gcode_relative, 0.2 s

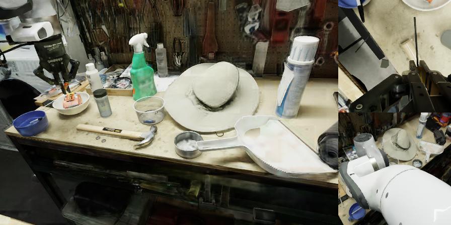R 442 -103 163, -2 3 -100, 84 -54 -3, 11. Camera -16 -611 441, 78 28 -56, 28 -96 -8

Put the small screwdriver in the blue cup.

G91 G1 X-9.5 Y22.7 Z-5.2 A0.0 B-0.1 C0.5 S0.4
